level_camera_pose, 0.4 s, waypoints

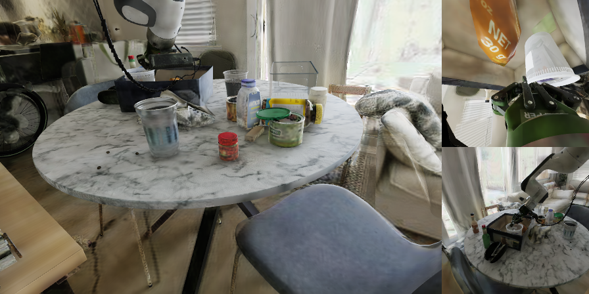R -267 145 937, -42 68 60, -85 -7 -52, 8. Camera 272, -3 46 89, 100 6 0
R433536484458568560415493448008

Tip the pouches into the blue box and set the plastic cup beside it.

R433513486469577555417506445000
